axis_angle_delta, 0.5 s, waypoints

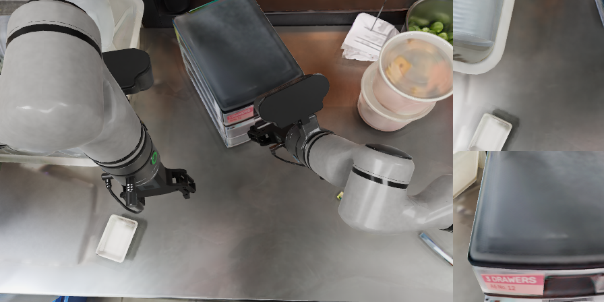R 444 -42 84, 57 29 -76, 46 -89 0, 61. L 277 124 193, 0 0 -100, 18 -98 0, 61. Camera 147 -3 713, 36 6 -93, 3 -100 -5

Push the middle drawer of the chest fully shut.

right position: -0.6 0.0 0.3; rotation: 0.44 0.01 0.90 0.3; gripper: 6.2
left rotation: 0.03 -0.96 0.29 0.1; gripper: 6.2
